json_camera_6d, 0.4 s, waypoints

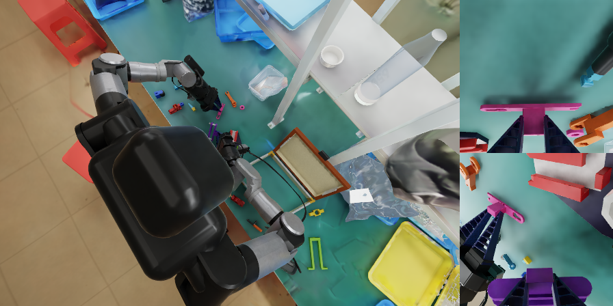R -55 -87 1019, -22 -59 78, -26 80 54, 22. L -52 -225 1100, 46 35 82, 36 -91 19, 19. Camera 1044, 0 -23 -97
{"right": {"position": [-0.055, -0.087, 1.019], "rotation": [0.940, 0.089, 0.329, -0.264, 0.801, 0.538], "gripper": 0.022}, "left": {"position": [-0.052, -0.225, 1.100], "rotation": [-0.812, -0.205, 0.547, 0.358, -0.914, 0.189], "gripper": 0.019}}

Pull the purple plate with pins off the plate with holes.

{"right": {"position": [-0.055, -0.087, 1.019], "rotation": [0.942, 0.094, 0.323, -0.265, 0.799, 0.540], "gripper": 0.000}, "left": {"position": [-0.051, -0.225, 1.100], "rotation": [-0.811, -0.207, 0.547, 0.359, -0.915, 0.186], "gripper": 0.034}}
